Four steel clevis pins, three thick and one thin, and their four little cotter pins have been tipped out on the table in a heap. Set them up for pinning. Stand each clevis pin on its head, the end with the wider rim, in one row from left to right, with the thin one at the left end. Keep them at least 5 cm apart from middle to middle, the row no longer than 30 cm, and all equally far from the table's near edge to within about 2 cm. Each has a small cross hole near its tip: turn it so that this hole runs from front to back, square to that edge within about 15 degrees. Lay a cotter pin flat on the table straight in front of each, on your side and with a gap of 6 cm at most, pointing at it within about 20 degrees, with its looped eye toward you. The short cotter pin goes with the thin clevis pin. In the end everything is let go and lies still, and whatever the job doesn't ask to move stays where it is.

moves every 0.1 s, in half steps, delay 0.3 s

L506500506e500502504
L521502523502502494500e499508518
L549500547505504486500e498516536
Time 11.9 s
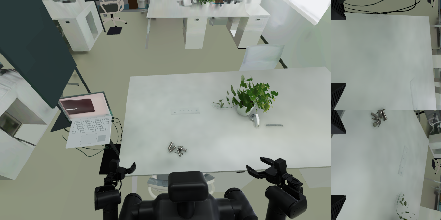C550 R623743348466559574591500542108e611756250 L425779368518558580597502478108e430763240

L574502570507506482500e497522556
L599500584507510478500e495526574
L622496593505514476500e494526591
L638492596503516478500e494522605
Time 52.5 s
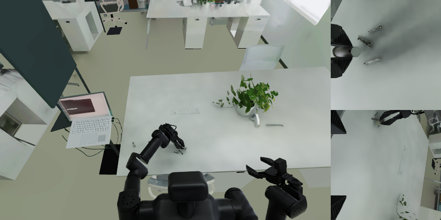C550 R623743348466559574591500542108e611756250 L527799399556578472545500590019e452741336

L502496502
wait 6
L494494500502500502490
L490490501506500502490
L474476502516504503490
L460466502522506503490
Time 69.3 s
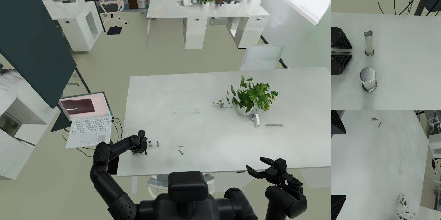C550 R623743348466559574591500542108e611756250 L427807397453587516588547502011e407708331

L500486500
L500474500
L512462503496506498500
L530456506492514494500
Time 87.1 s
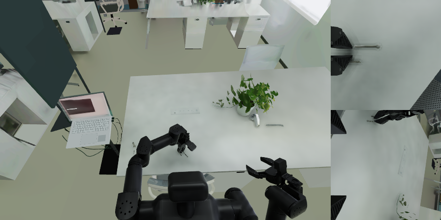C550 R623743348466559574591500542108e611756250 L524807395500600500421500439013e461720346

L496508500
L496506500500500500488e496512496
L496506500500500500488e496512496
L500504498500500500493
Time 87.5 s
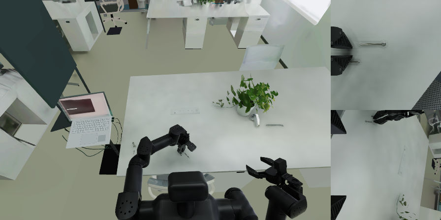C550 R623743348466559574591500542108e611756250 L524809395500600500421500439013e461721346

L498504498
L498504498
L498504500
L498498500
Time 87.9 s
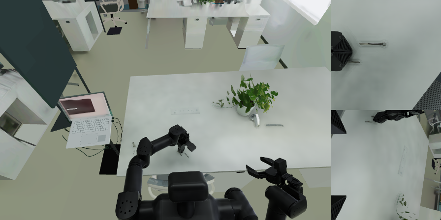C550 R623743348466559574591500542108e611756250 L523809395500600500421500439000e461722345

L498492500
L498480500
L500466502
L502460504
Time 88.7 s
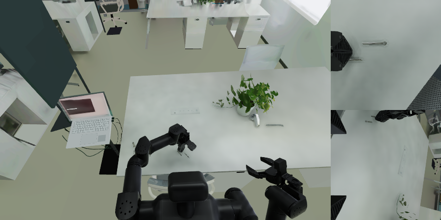C550 R623743348466559574591500542108e611756250 L523805395499600500420499439000e459720346

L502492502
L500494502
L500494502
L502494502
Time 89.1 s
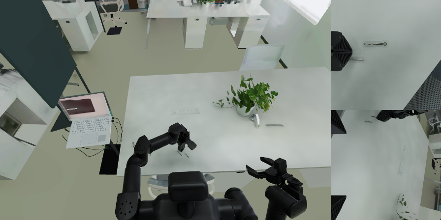C550 R623743348466559574591500542108e611756250 L523801395499600500420500440000e458718346

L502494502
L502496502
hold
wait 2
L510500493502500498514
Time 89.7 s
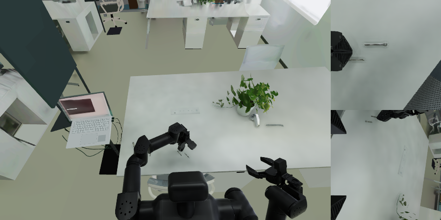C550 R623743348466559574591500542108e611756250 L523801395500600500421500439000e458718346

L519502487502500496510
L540506469506504492518
L556510459509504487512
L549510457505506490518
L534508470504504494513
L515504487502500496509
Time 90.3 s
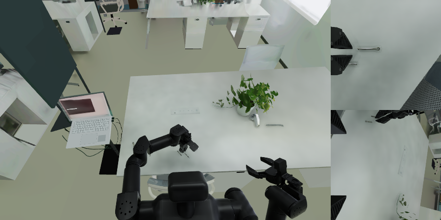C550 R623743348466559574591500542108e611756250 L529801392504600504420506440014e457719346

L506504494
hold
hold
hold
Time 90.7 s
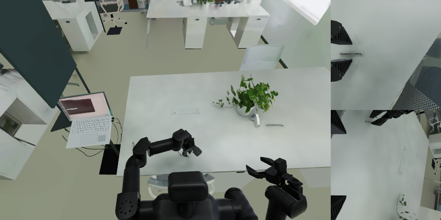C550 R623743348466559574591500542108e611756250 L535802387508599506420511442029e456721346

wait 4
L498510498500500500489
L498520498500498500489
L496528500500498502491
L496530500
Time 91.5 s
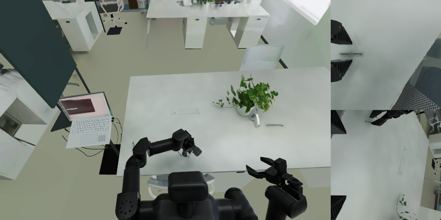C550 R623743348466559574591500542108e611756250 L535802387509599506420511441028e456721346

L498524500500500502495
L498518500500500500495
L498512500500500500493
L496508498500500502495
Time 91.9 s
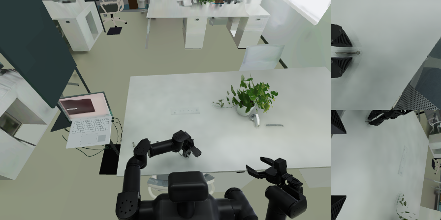C550 R623743348466559574591500542108e611756250 L535807387509599506420511440019e457723345

L496506500502500502494
L498506500
L498506500500502502489
L496506500500500502492
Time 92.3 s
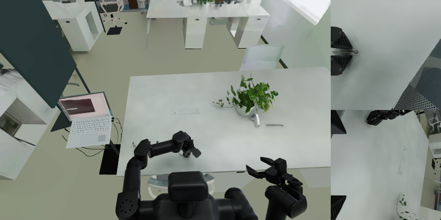C550 R623743348466559574591500542108e611756250 L535809387509599506421511440013e458724345

L496504500
L496504498
L496504498
L496504498
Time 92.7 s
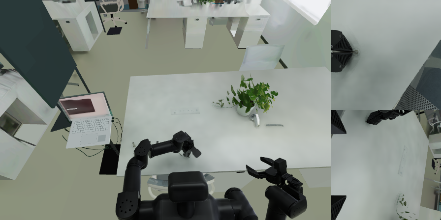C550 R623743348466559574591500542108e611756250 L535809387509599506420511440003e458724345

L498498498
L498492498
L498480500
L500466504e492496502
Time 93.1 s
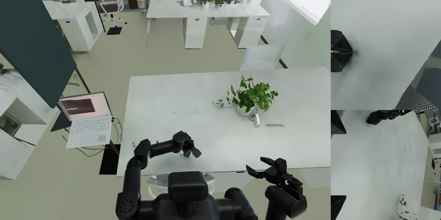C550 R623743348466559574591500542108e611756250 L535809387509599507420511440003e458724345

L502460504e490494503
L506464502
L504472502
L504478504
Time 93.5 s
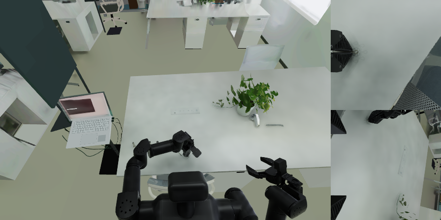C550 R623743348466559574591500542108e611756250 L534805386507600506420509440003e457723345

L502486504
L502490504
L502492502
L502492502
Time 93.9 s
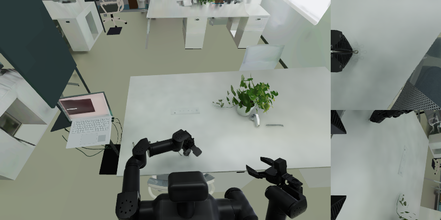C550 R623743348466559574591500542108e611756250 L534802386507600506420510441003e456722345

L504492502
L504492504
L502494502
L502496502
hold
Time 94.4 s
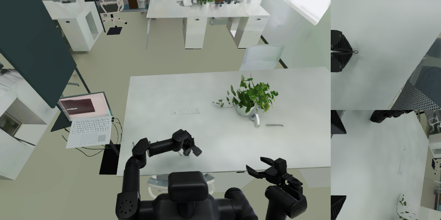C550 R623743348466559574591500542108e611756250 L534801386508599506420510440003e456722345

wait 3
L488500501500504502498
L476500501498508504498
L442502508499516510498
L419504511499522514498
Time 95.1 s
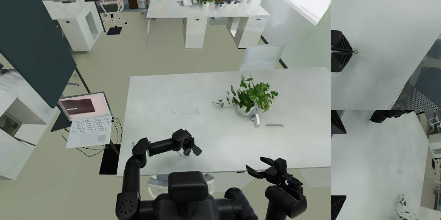C550 R623743348466559574591500542108e611756250 L535801387508599506420510441003e455722346

L389504515497528520498
L375502516497534522498
L369502520495534522498
L371502518493534524498
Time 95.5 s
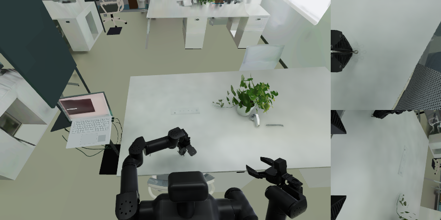C550 R623743348466559574591500542108e611756250 L522800387501600504412503452003e450719346

L375502518493532522498
L379504517493532520498
L399504514493524516498
L421504511493518514498
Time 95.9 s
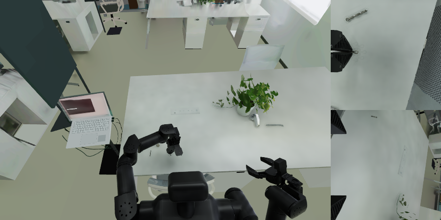C550 R623743348466559574591500542108e611756250 L500801390488599501404489474003e444715346

L446518507495512510498
L466532506498506506498
L486536499
L494532496
